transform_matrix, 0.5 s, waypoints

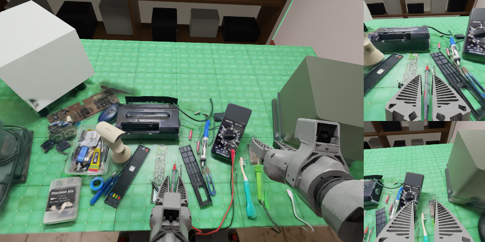R 622 -206 179, 66 -9 -74, -14 -99 0, 50. L 566 36 20, 81 -5 -59, -6 -100 0, 27. Camera 416 44 620, 53 -5 -85, -2 -100 5
right matrix: 0.738 -0.136 0.661 0.622 -0.100 -0.991 -0.091 -0.206 0.667 0.001 -0.745 0.179; gripper: 0.050
left matrix: 0.588 -0.060 0.807 0.566 -0.036 -0.998 -0.048 0.036 0.808 -0.001 -0.589 0.020; gripper: 0.027

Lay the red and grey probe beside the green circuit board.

right matrix: 0.738 -0.135 0.661 0.622 -0.100 -0.991 -0.091 -0.206 0.668 0.001 -0.745 0.179; gripper: 0.051
left matrix: 0.568 -0.105 0.816 0.541 -0.061 -0.994 -0.086 0.047 0.821 -0.001 -0.571 0.074; gripper: 0.033
